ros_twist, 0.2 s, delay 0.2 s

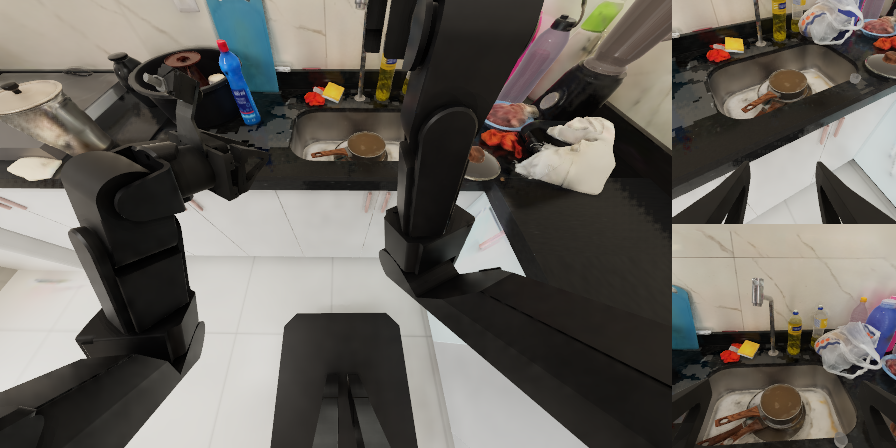R 576 -92 407, 99 -10 -9, -10 -100 0, 99. L 481 166 260, 80 -45 -40, -49 -87 -1, 45. Base. Camera 217 23 476, 50 0 -87, -1 -100 -1

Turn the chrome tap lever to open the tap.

right_twist: {linear: {x: 0.000, y: 0.000, z: 0.000}, angular: {x: 0.00, y: 0.00, z: 0.00}}
right_gripper: {position: 0.099}
left_twist: {linear: {x: 0.000, y: 0.000, z: 0.000}, angular: {x: 0.00, y: 0.00, z: 0.00}}
left_gripper: {position: 0.045}
cmd_vel: {linear: {x: 0.049, y: 0.008}, angular: {z: 0.00}}
